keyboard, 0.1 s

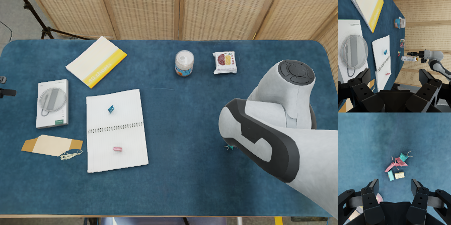R 237 713 233, -2 100 -2, -100 -2 3, 56. L -525 666 357, 97 26 0, 26 -97 0, 85. Camera 824, -1 93 37, 100 1 0

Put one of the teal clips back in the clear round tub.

R> a5 f7 s6 e4 L> x1
